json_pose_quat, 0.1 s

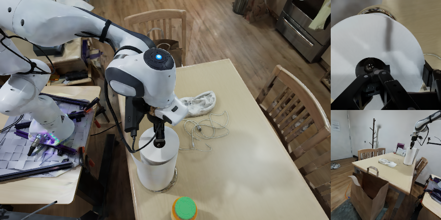R 521 -177 280, -4 -1 -100, -10 99 -1, 46. Camera 551 -534 938, -1 57 -82, 100 0 -1
{"arm": {"position": [0.521, -0.177, 0.280], "rotation": [0.018, 0.052, -0.998, 0.005], "gripper": 0.046}}

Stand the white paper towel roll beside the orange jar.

{"arm": {"position": [0.513, -0.170, 0.278], "rotation": [0.001, 0.060, -0.998, 0.002], "gripper": 0.007}}
